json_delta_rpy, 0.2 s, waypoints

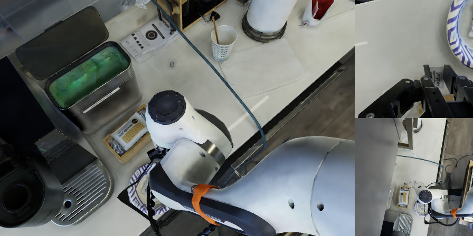R 499 123 73, 0 0 -100, 15 99 0, 24. Camera 335 209 837, 30 -20 -93, -59 -80 -2

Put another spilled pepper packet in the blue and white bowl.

{"arm": {"position": {"x": -44.6, "y": 68.8, "z": -3.1}, "rotation": {"roll": -0.4, "pitch": 0.3, "yaw": 2.6}, "grip": 0.00}}
